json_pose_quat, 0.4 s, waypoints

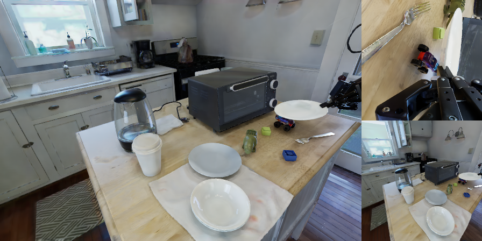R 434 -315 116, 63 52 -57, 43 38 82, 3. Camera 289 477 404, 71 -53 -46, -63 -78 -6
{"arm": {"position": [0.434, -0.315, 0.116], "rotation": [0.200, 0.370, 0.805, 0.418], "gripper": 0.003}}

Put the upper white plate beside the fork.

{"arm": {"position": [0.418, -0.433, 0.100], "rotation": [0.170, 0.331, 0.823, 0.428], "gripper": 0.000}}
